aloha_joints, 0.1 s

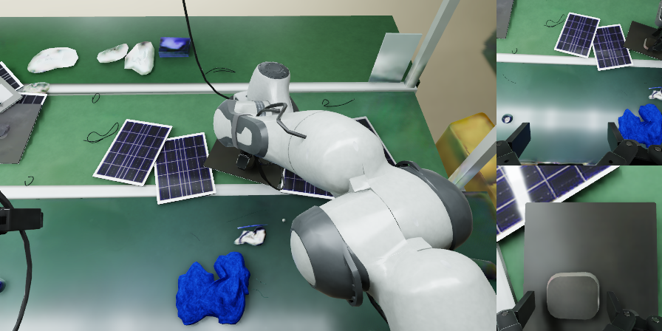R joints 21 57 -4 -71 16 134 -63, 729 -13 36, 7 18 -98, 94 -34 0, 82. L joints 7 -62 6 -161 0 125 7, 345 336 407, 45 -2 -89, 3 -100 4, 88. Camera 115 -12 877, 57 -1 -82, -1 -100 0
[0.118, -1.086, 0.100, -2.817, -0.002, 2.184, 0.118, 0.99, 0.364, 1.002, -0.062, -1.245, 0.287, 2.337, -1.103, 0.93]

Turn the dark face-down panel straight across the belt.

[0.118, -1.086, 0.100, -2.817, -0.002, 2.184, 0.118, 0.99, 0.361, 1.023, -0.060, -1.229, 0.287, 2.344, -1.104, 0.92]
